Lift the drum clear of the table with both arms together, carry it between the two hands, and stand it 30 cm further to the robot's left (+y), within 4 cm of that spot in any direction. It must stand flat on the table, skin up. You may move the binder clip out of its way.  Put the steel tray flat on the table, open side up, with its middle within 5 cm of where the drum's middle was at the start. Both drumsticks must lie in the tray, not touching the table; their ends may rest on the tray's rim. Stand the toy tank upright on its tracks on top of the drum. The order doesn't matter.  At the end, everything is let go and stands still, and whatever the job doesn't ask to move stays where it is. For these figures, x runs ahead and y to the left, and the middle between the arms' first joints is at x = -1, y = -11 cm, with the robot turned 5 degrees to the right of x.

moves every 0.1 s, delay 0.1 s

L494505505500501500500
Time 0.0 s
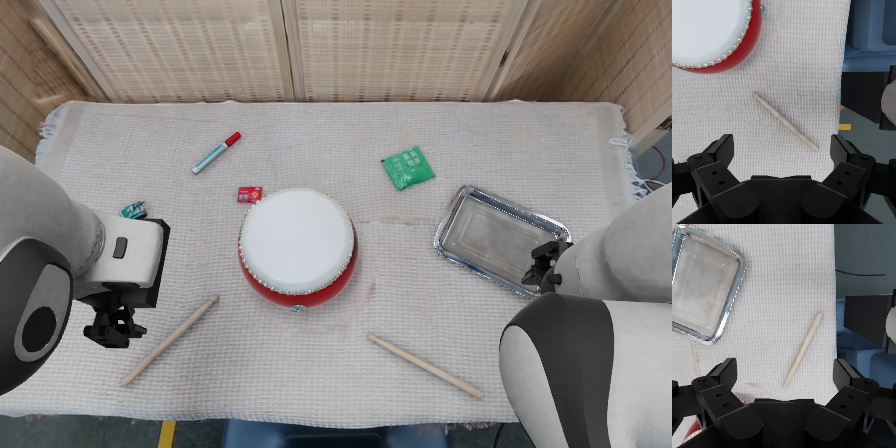C566 R560643279502600501492501400085e551561160 L431645286502600499499499400085e427560169

L489510510500502500500
L481518517500503500500
L479520519500504500500
L478519520500504500500
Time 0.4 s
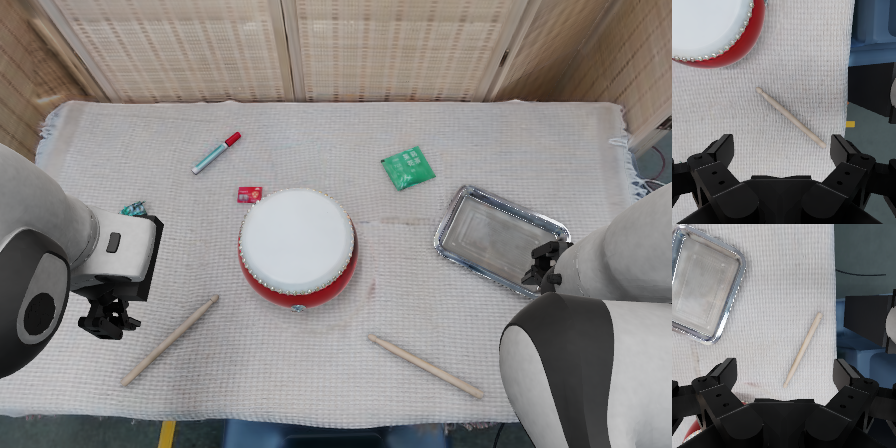C566 R560643279502600501492501400085e551561160 L424651291502600499495499400085e426558175

L478518520500504501500
L478519520500504501492
L479519519500504500492
L478519519501504500491
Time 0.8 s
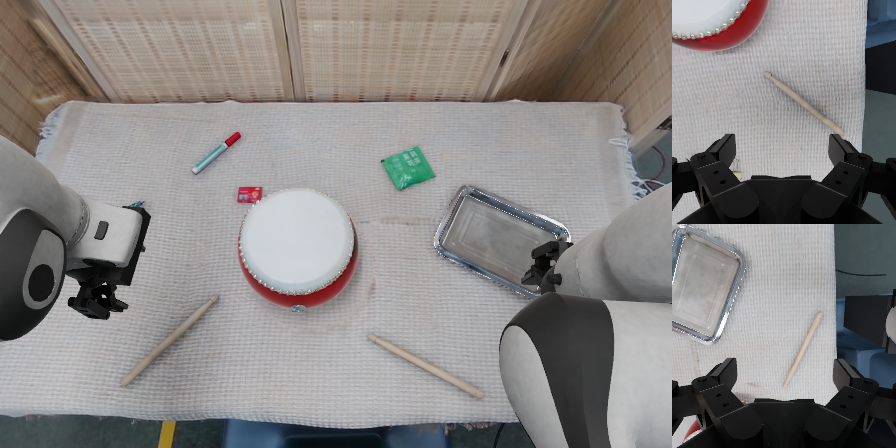C566 R560643279502600501492501400085e551561160 L417658297501600499490499401079e426555186

L478518520501504500500
L479519520500504500493
L479520520500504500495
L478519520500504500493
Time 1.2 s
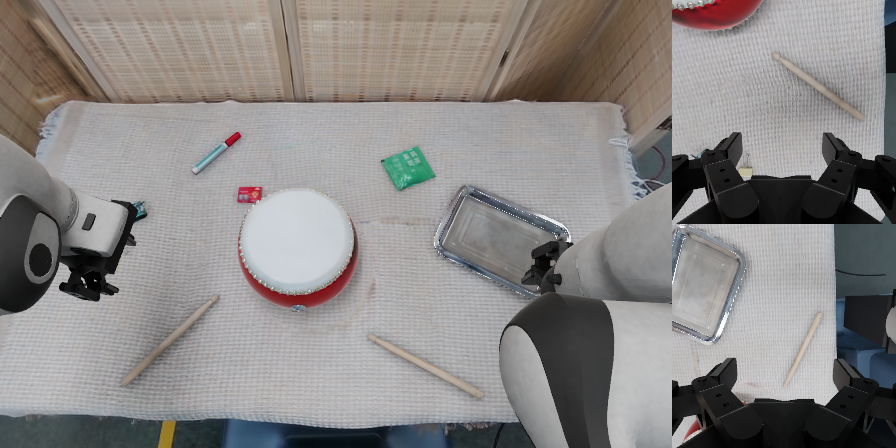C566 R560643279502600501492501400085e551561160 L408666304501600499484500401070e424553198

L479519519500504500500
L479519519500504500493
L479519520500504500495
L479520519500504500492
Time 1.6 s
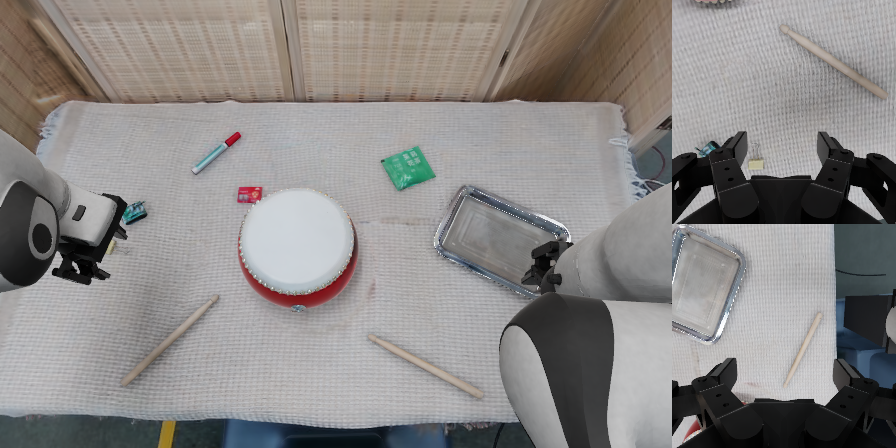C566 R560643279502600501492501400085e551561160 L399674312501600499478499402061e423553211

L479519520500504500495
L480519520501504500495
L479519520500504500500
L478519520500504500500
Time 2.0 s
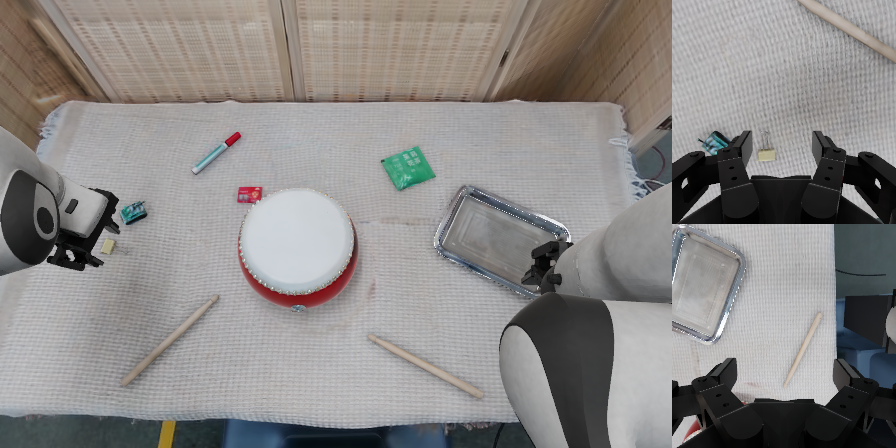C566 R560643279502600501492501400085e551561160 L390682319500600500472500404053e422556224

L479519520500504500500
L480520520501504500500
L481519518500504499500
L487512513
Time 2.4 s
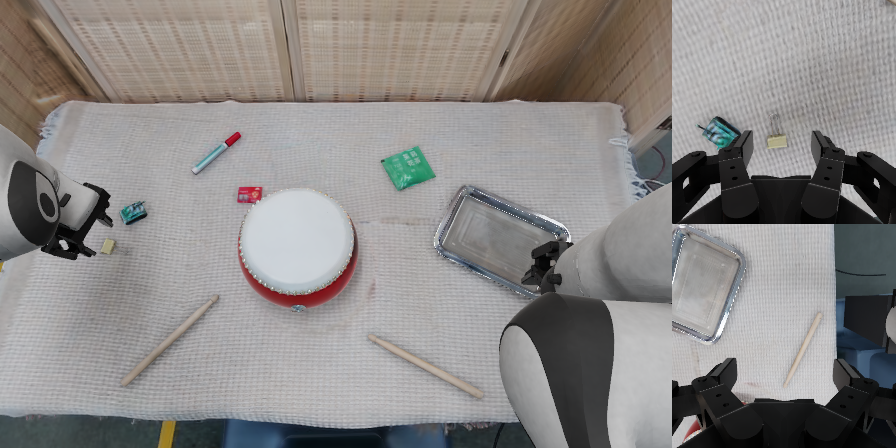C566 R560643279502600501492501400085e551561160 L380691327500600500466500406052e420561237

L490508511500502500500
L492507509
L490510509500502500500
L490511509
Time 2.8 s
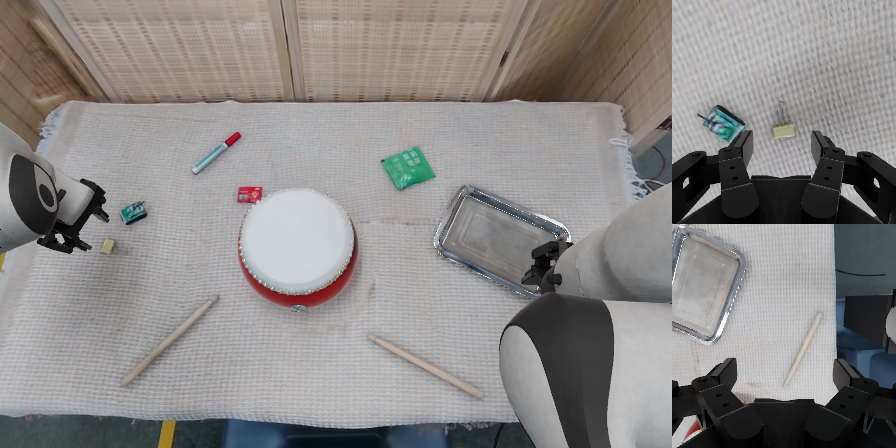C566 R560643279502600501492501400085e551561160 L377693330500600500464500407052e419564242

L495506507
L497503505501501500500
L497504504
L495505505500501500500
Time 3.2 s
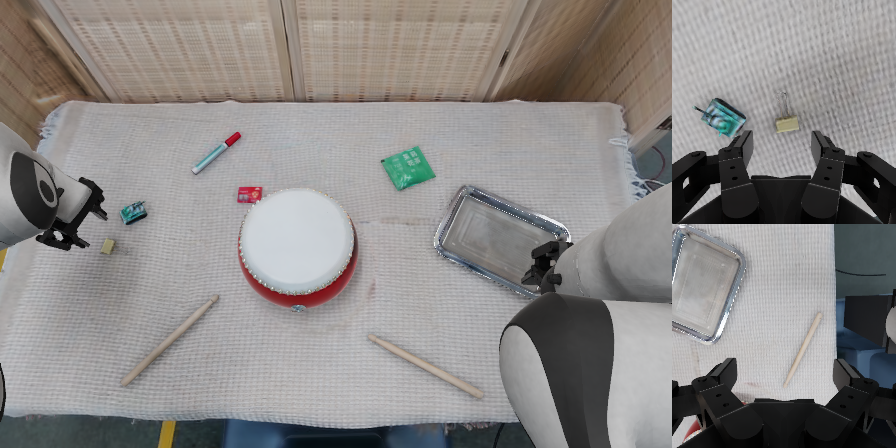C566 R560643279502600501492501400085e551561160 L374696332500600500462500407052e418566246

L495506505
L495505506500501499500
L497504503
L498502502
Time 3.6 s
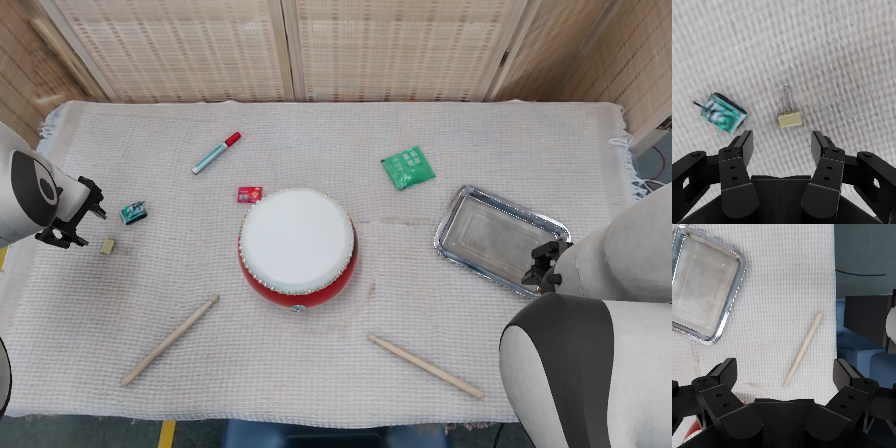C566 R560643279502600501492501400085e551561160 L372698333500600500461500408052e417567248

hold
hold
hold
hold
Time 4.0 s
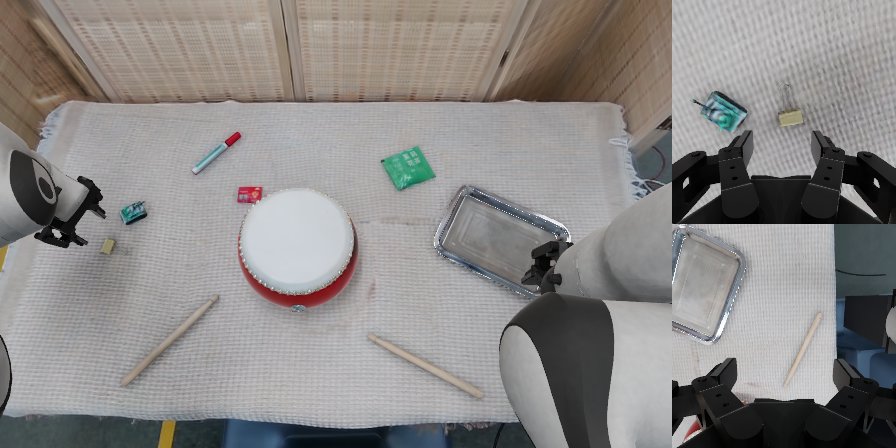C566 R560643279502600501492501400085e551561160 L372698334500600500461500408052e417568249

L500508498500497500500
L500516496500494500500
L500526495500491501500
L500529495500488501500
L501528498500491500500
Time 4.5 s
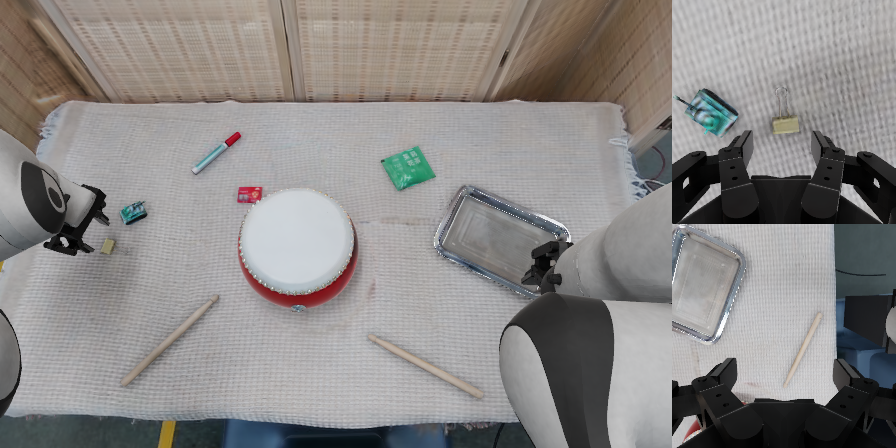C566 R560643279502600501492501400085e551561160 L372705332500600499471499404052e416570251

L500526500501495500500
L500520501
L499516501
L500507501500500500460
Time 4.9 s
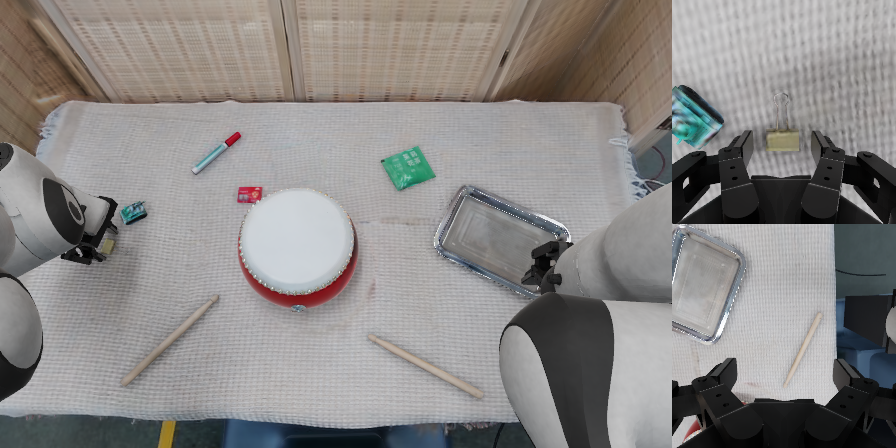C566 R560643279502600501492501400085e551561160 L372715331500600500478500402052e415574257

L500502501500500500460
L500499501500500500460
L500499500500500500461
L500499500500500500470
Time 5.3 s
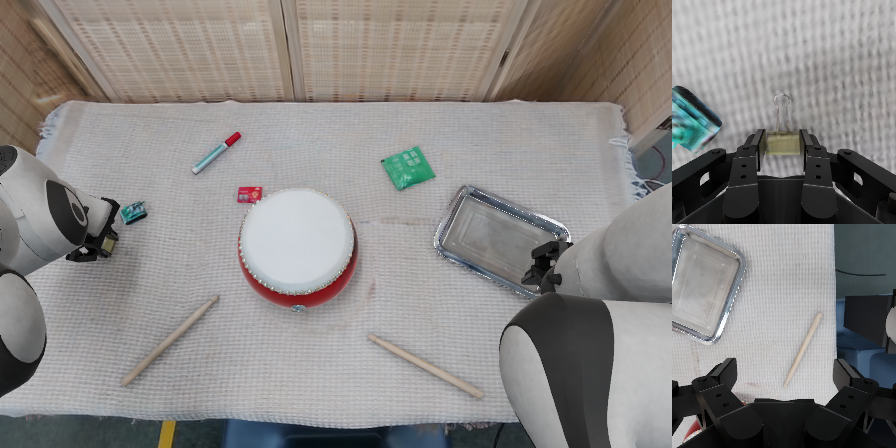C566 R560643279502600501492501400085e551561160 L372716332500600500478500402030e415575257

L500500499500500500470
L500500499500500500470
L500500500
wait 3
L499492500
L497484500
L492480498
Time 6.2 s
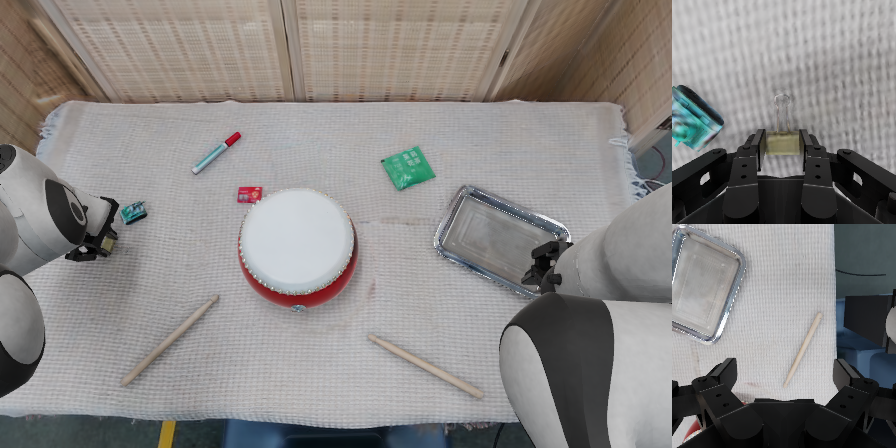C566 R560643279502600501492501400085e551561160 L372713332500600500478500402030e415574256

L487482496
L491493497
L497498499
L502501501
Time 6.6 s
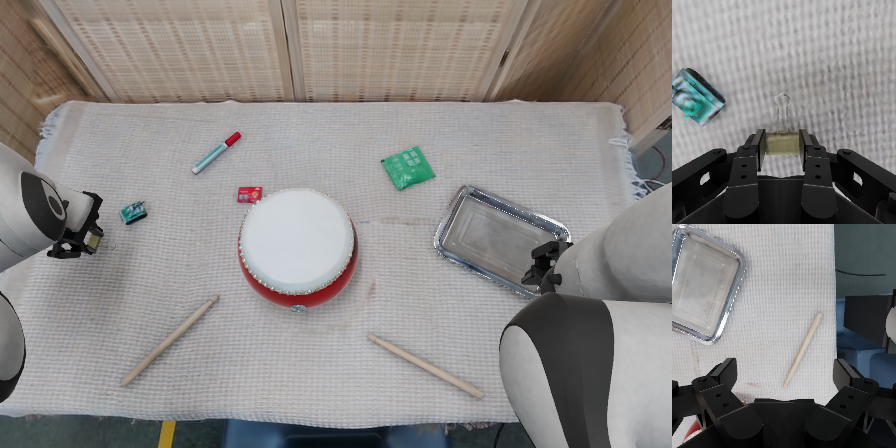C566 R560643279502600501492501400085e551561160 L368709331500600500478500402030e415572253

hold
hold
hold
L489501499
L479501498
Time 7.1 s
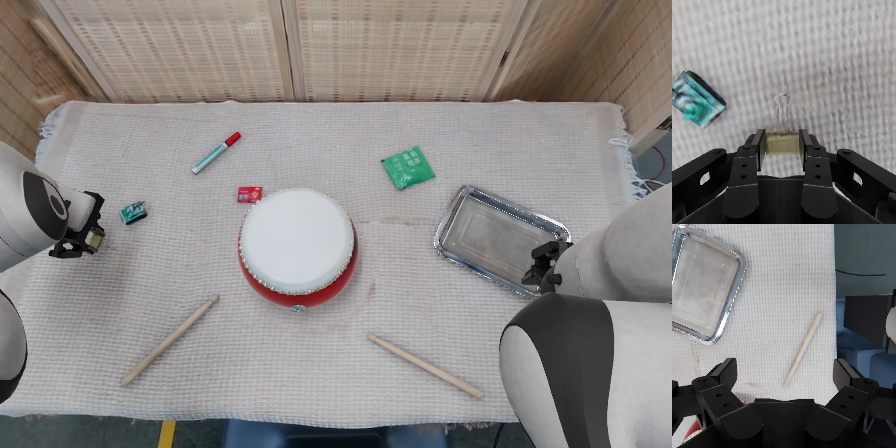C566 R560643279502600501492501400085e551561160 L368709331500600500478500402030e414573254

L471508497
L472514497
L486518500
L496517502
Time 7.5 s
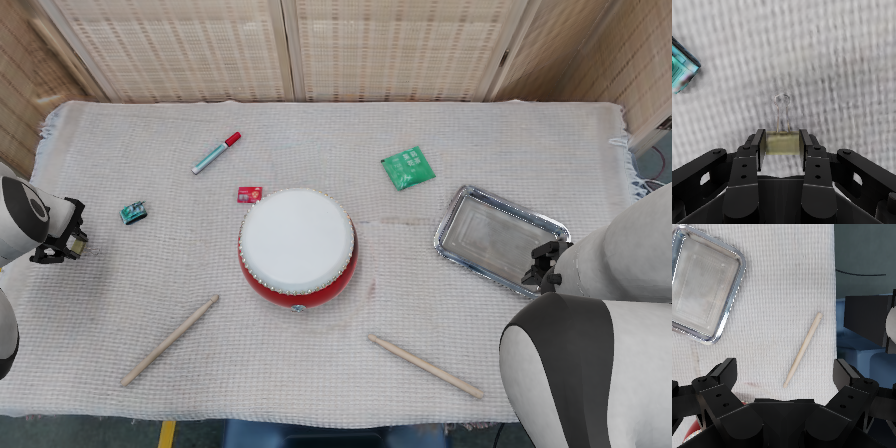C566 R560643279502600501492501400085e551561160 L357714329500600499478499402030e410575256

L502509502
L501503501
L499499501501500499522
L500498501501500499522
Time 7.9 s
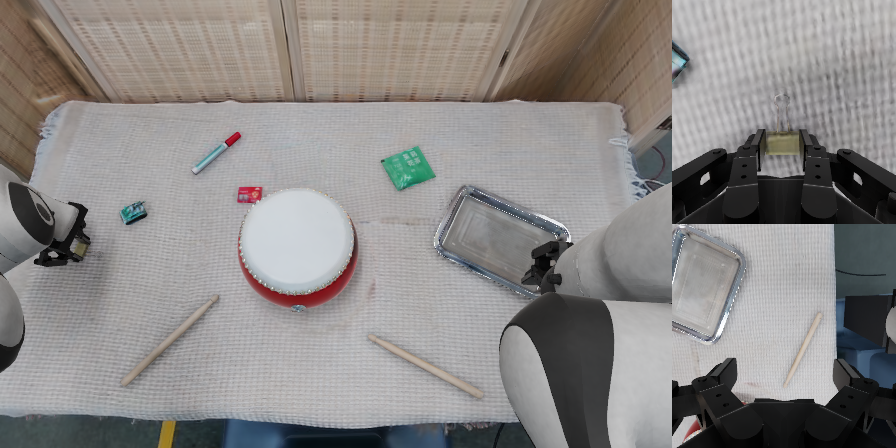C566 R560643279502600501492501400085e551561160 L357716329500600500478499402030e409577258

L501499500500500499522
L501499500500500500514
L501492500500500500506
L500484500
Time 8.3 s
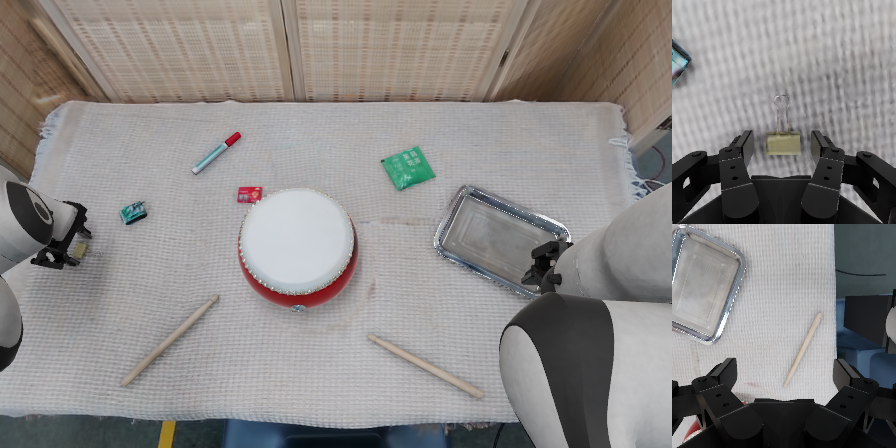C566 R560643279502600501492501400085e551561160 L358715329500600500478500402052e409577257

L500474499
L500469498
L500474498
L500481498
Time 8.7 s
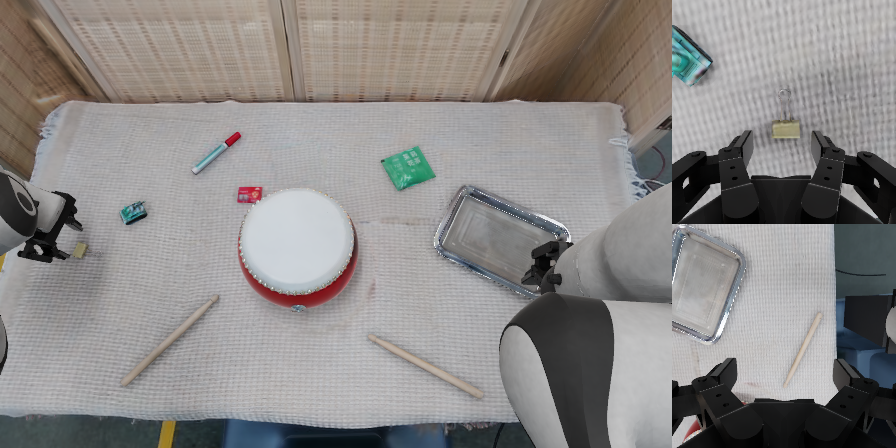C566 R560643279502600501492501400085e551561160 L358704330500600500478500402052e411572253

L500493498
hold
hold
hold
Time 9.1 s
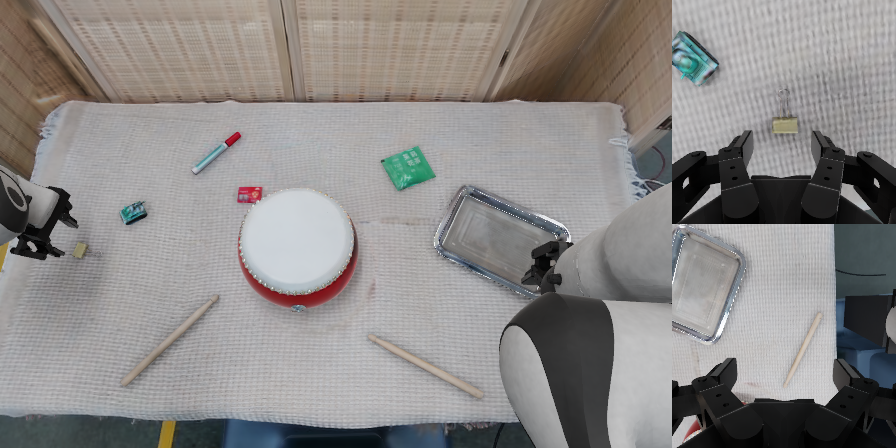C566 R560643279502600501492501400085e551561160 L358702330500600500478500402052e412571251

hold
hold
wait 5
L507498506500494500500
L514497512500488500500
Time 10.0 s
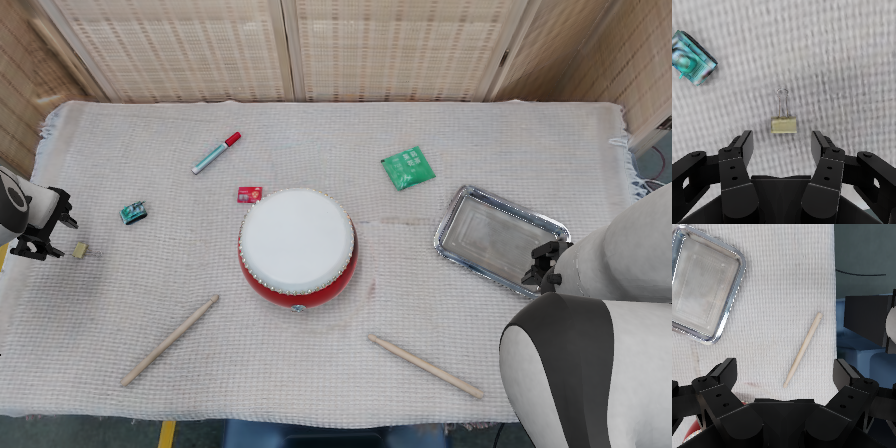C566 R560643279502600501492501400085e551561160 L358702329500600500480500402052e412571251

L522495518500484500500
L523495519500482500500
L521495519500482500508
L521495518500482499508
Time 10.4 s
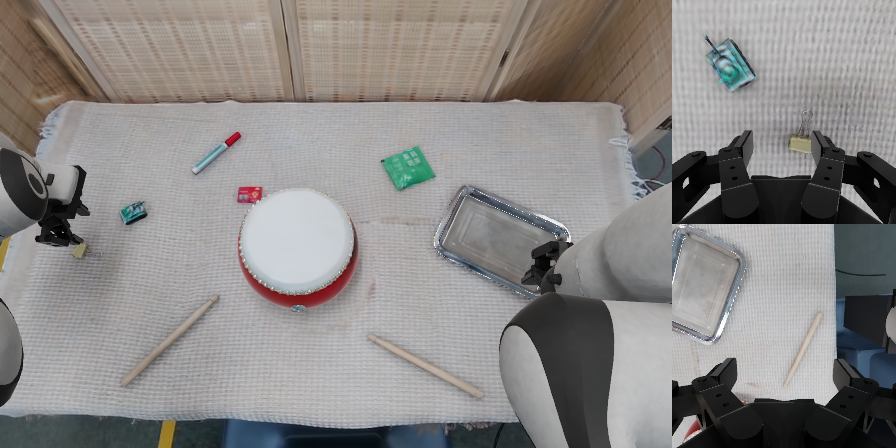C566 R560643279502600501492501400085e551561160 L367699337499600500507500400055e416571253

L521496518500481499509
L520496518500482500500
L513498512499490500500
L511498509499492499500
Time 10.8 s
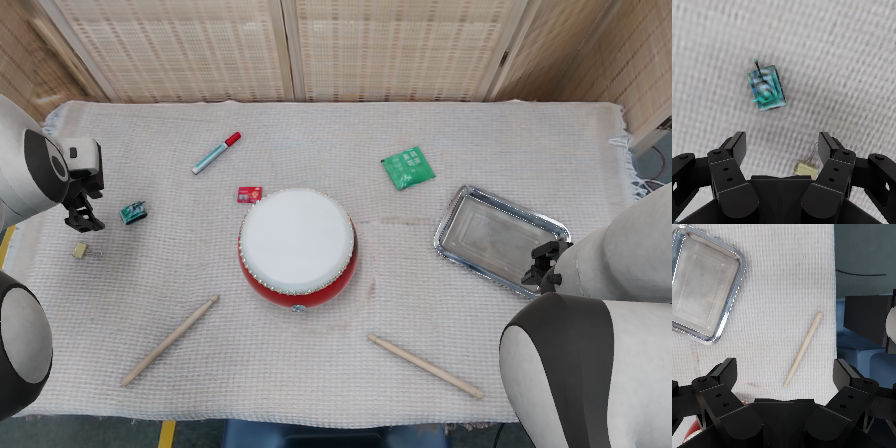C566 R560643279502600501492501400085e551561160 L375698345499600500529500404064e420572255

L508497508500489499500
L511497511500490500500
L512498509500493500500
L507500506500494500500
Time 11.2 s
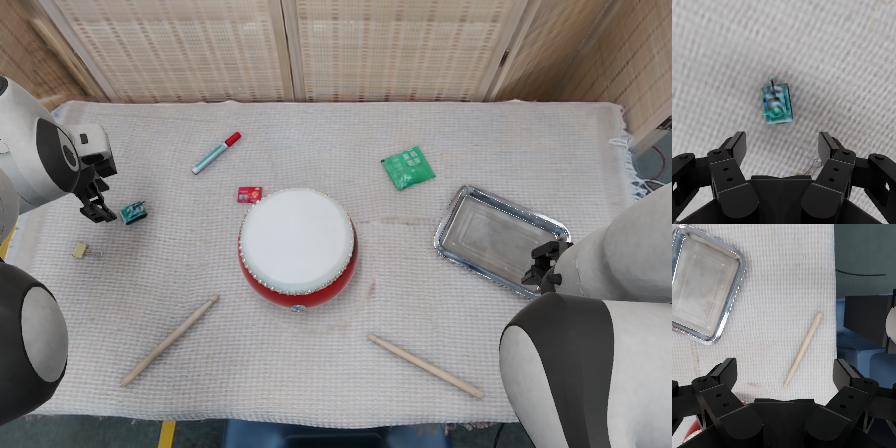C566 R560643279502600501492501400085e551561160 L379697347500600500541500409064e422573256

L504499505500495500500
L506498505500495499500
L507499506500495499500
L505499505500495499500
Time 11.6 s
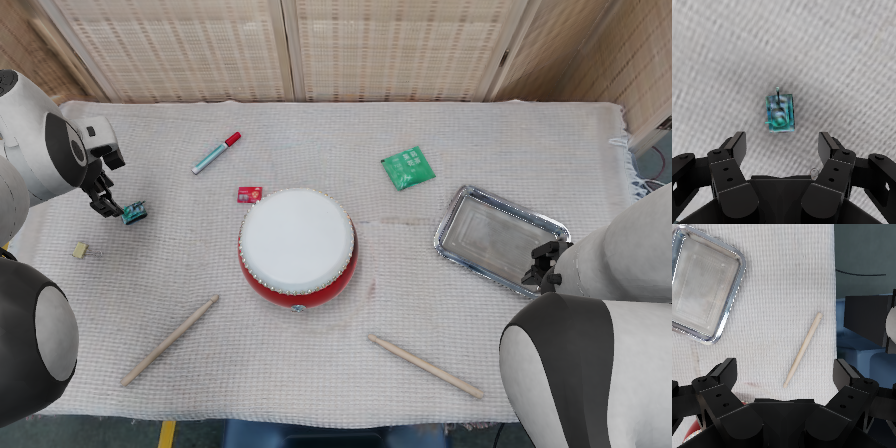C566 R560643279502600501492501400085e551561160 L381696350500600500549500413064e423573257

L504500505500496500500
L504500503
L502500501
hold
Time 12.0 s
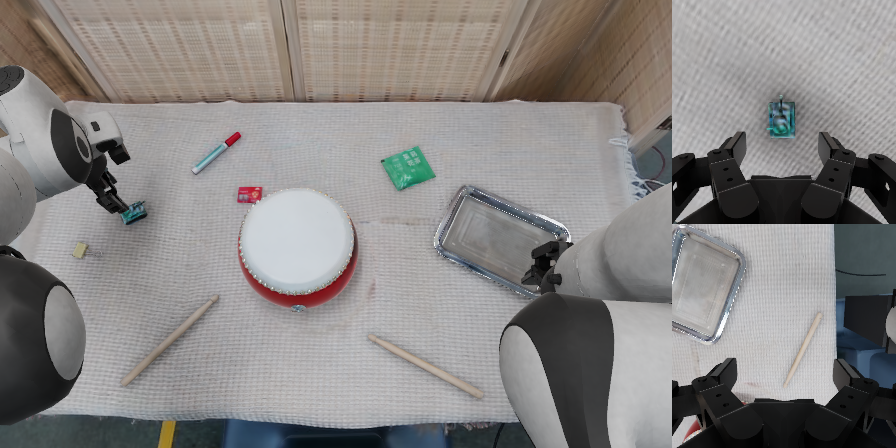C566 R560643279502600501492501400085e551561160 L383696351500600500552501414064e424574257

hold
hold
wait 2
L500509501
L500518501
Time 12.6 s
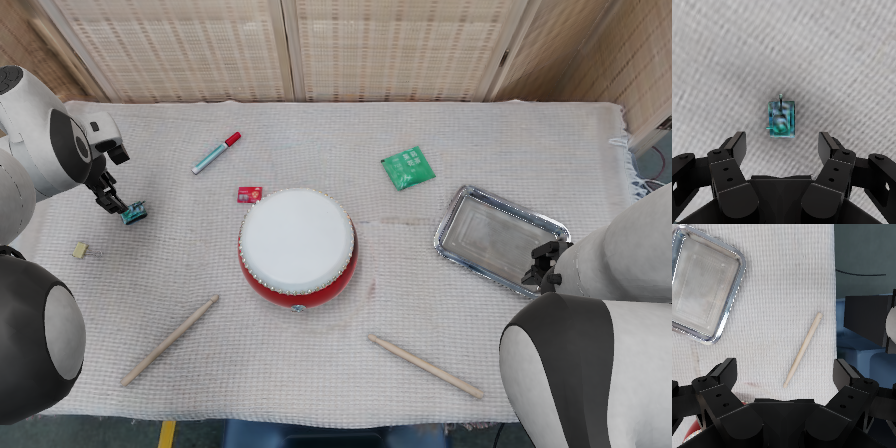C566 R560643279502600501492501400085e551561160 L383696351500600500552500414064e424575258

L499529502500499500500
L499532503
L499530503500499500492
L499528502500499500492
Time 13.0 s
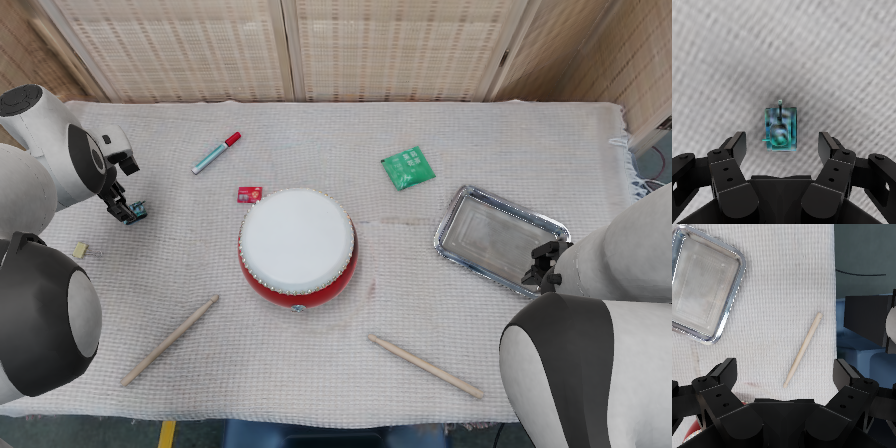C566 R560643279502600501492501400085e551561160 L382709351500600499553500415061e423579263

L499522502501499500494
L499517502
L499508501501500500460
L499502501500500500460
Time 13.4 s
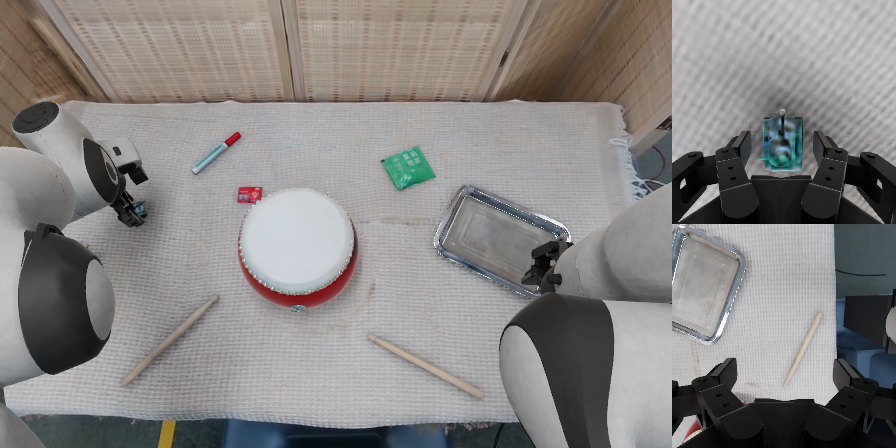C566 R560643279502600501492501400085e551561160 L382716351500600500553500416052e423583266

L500499501500500500460
L500499501500500500460
L500500500500500500467
L500500499500500500468
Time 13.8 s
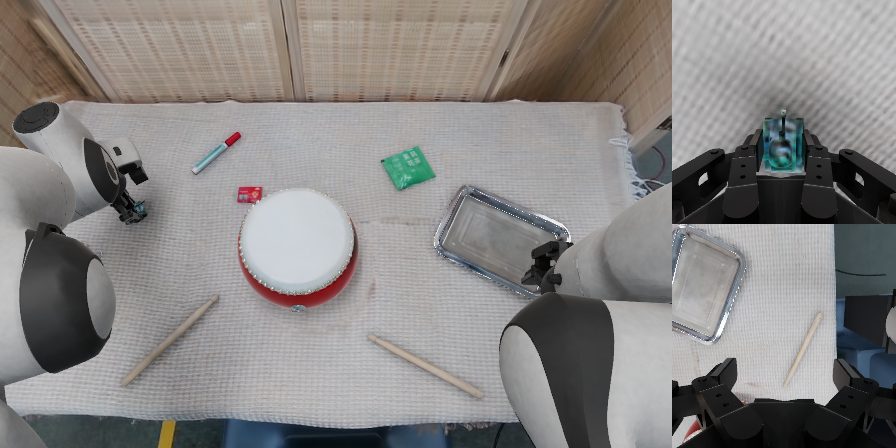C566 R560643279502600501492501400085e551561160 L382716352500600500553500415032e423583266

L500500499500500500468
L500500499500500500468
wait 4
L500492500
L500483500
L505467499
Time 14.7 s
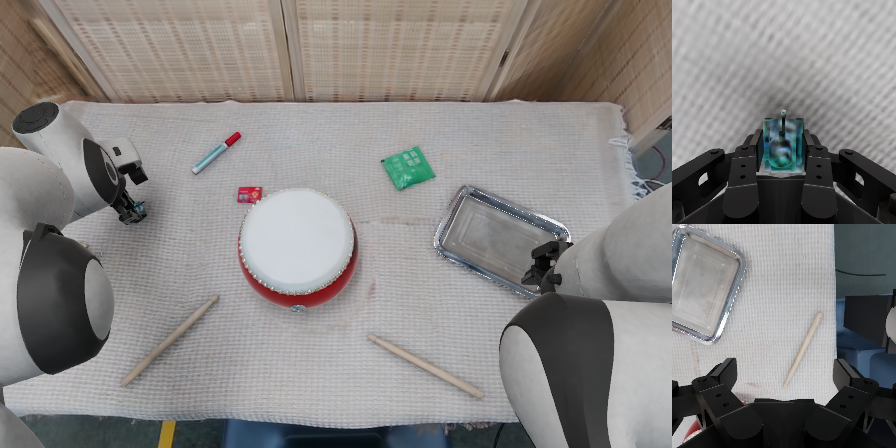C566 R560643279502600501492501400085e551561160 L382714351500600500553500415032e423581264

L509457497
L520452493
L527453491
L530456490
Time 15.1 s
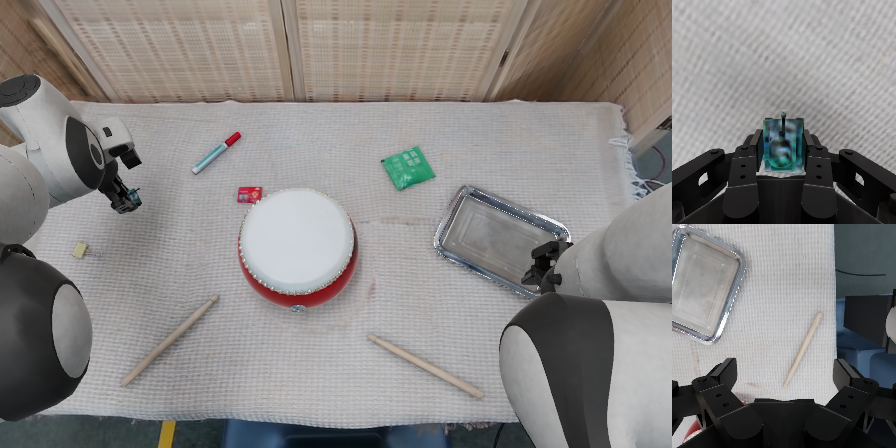C566 R560643279502600501492501400085e551561160 L388697350500600500553500415032e425573257

L527459491
L519469493
L513478494
L505491497
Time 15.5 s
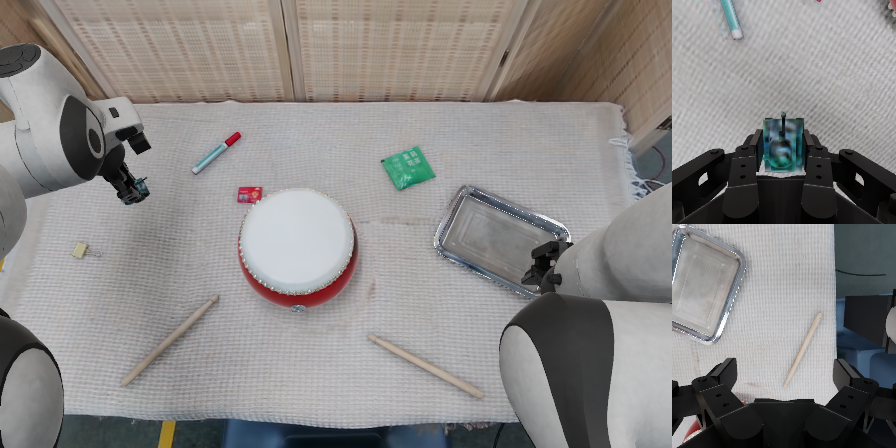C566 R560643279502600501492501400085e551561160 L398682347500600500553500415032e427565246

L501498499
hold
hold
L500499502
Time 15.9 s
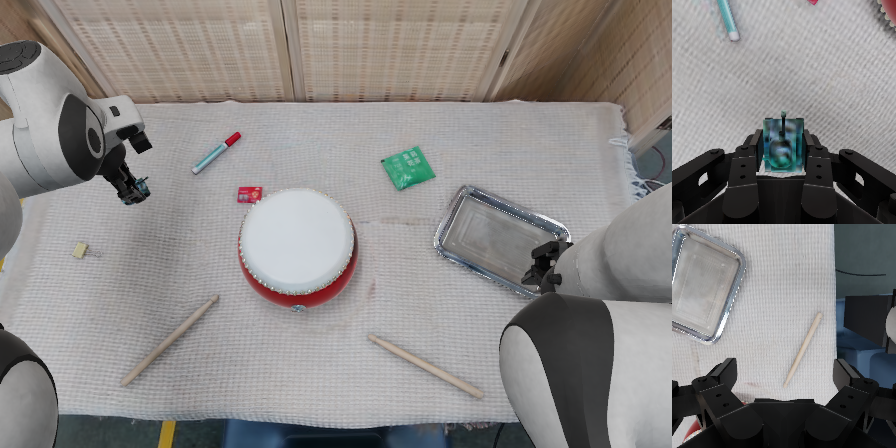C566 R560643279502600501492501400085e551561160 L399681347500600500553500415032e428564245

L500499502
hold
hold
hold
hold
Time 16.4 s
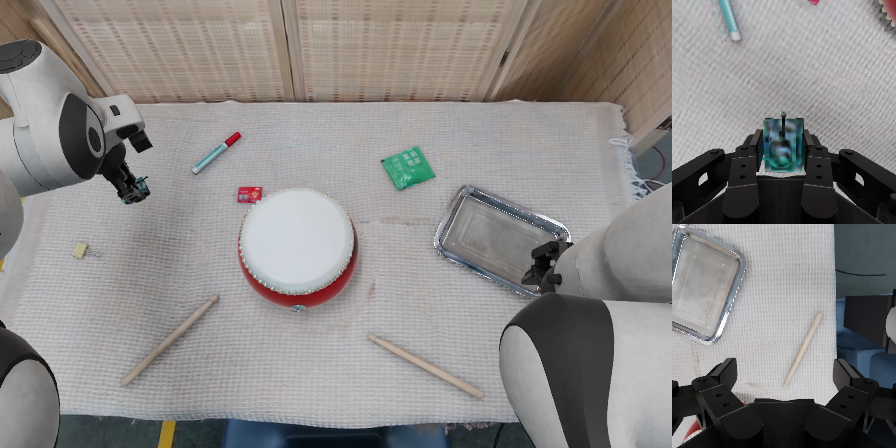C566 R560643279502600501492501400085e551561160 L399681347499600500553500415032e428564244

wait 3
L507494498
L515489496
L526479491
L530475488
L531477488
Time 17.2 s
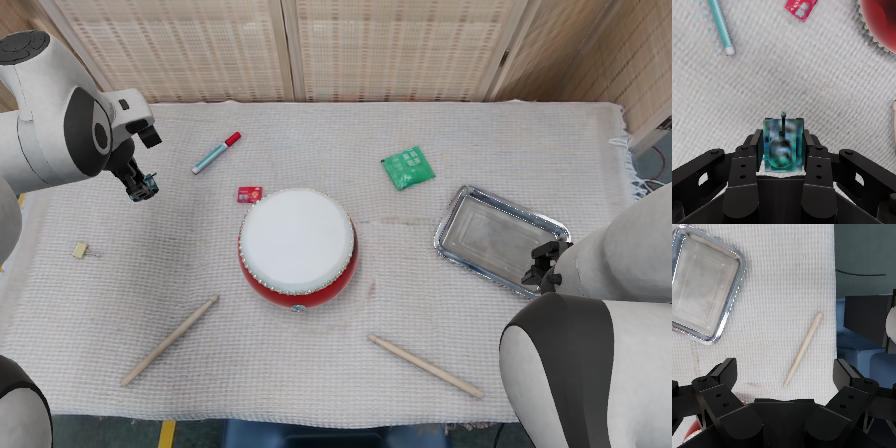C566 R560643279502600501492501400085e551561160 L408674345500600500553500415032e429562240

L528482490
L527488490
L529488489
L531490488
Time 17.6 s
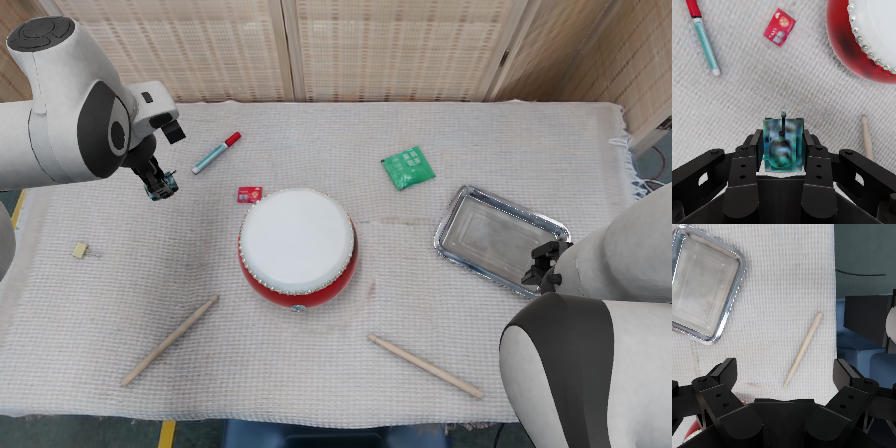C566 R560643279502600501492501400085e551561160 L419668342500600500553500415032e430559233

L531493489
L530498489
L531500489
L531500489
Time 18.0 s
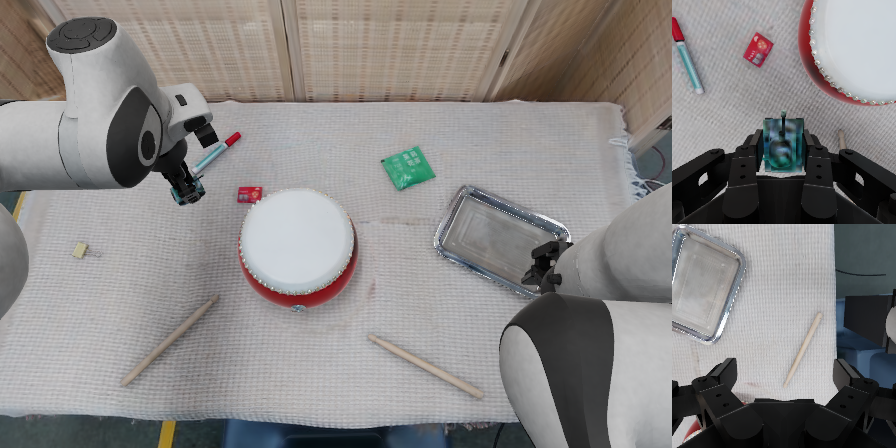C566 R560643279502600501492501400085e551561160 L434666338500600499553499415032e431557228

L531500490
L530501490
L531502490
L531504489
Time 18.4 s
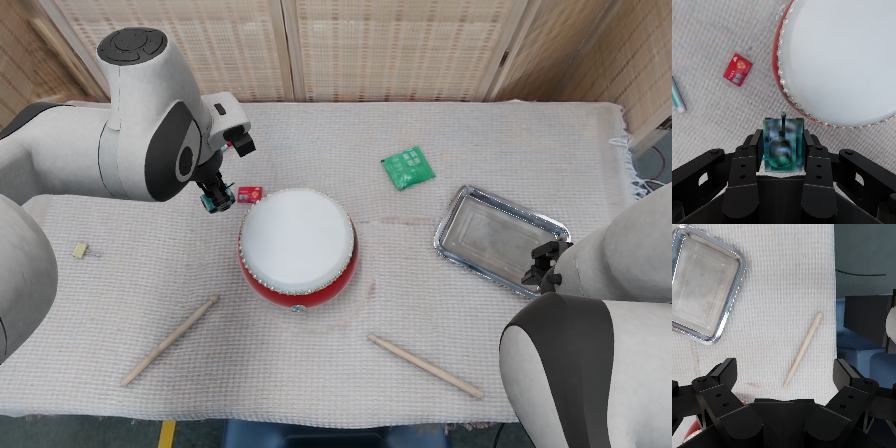C566 R560643279502600501492501400085e551561160 L448667335500600499553500415032e433556226

L531504490
L531505490
L530505490
L530506490
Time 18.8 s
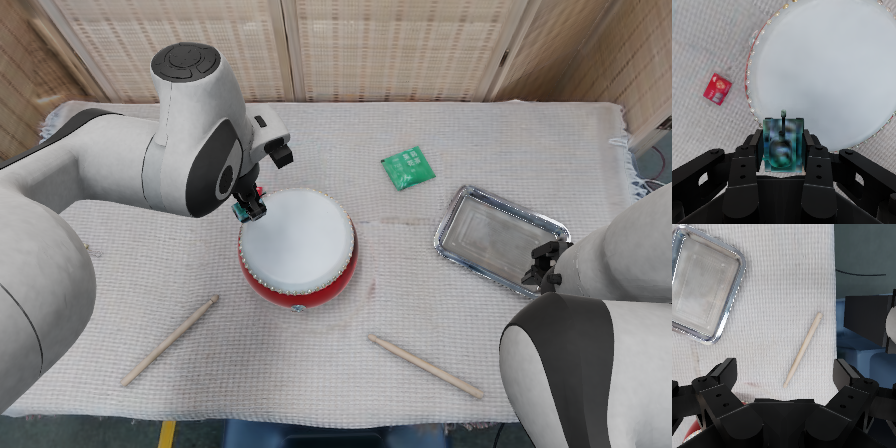C566 R560643279502600501492501400085e551561160 L459668331500600500553500415032e435556226

L530507491
L529512492
L527516492
L519523495
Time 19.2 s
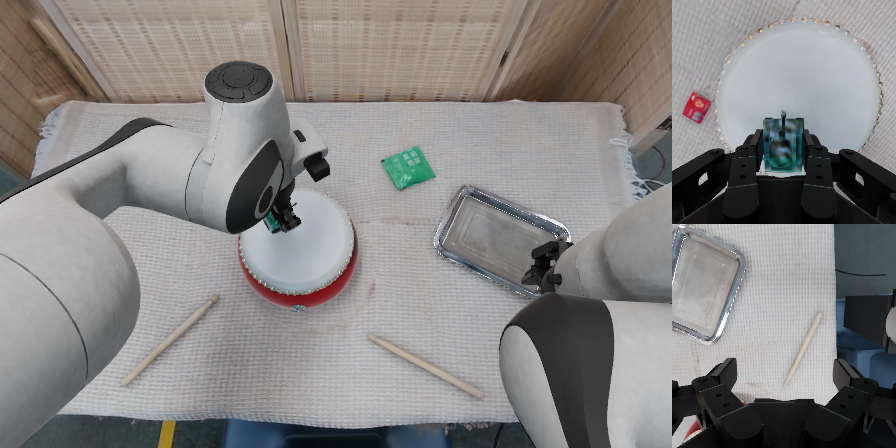C566 R560643279502600501492501400085e551561160 L473673327500600499553500415032e438557228

L514526497
L505523499
L502517499
L500506500
